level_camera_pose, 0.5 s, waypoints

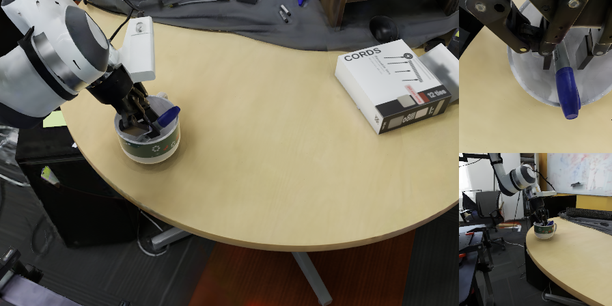R -146 744 620, 42 91 4, -12 1 99, 34. Camera 814, 0 80 60, 100 0 0
R464686405542591504488501599034

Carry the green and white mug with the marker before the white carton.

R459676404539592504488500599038
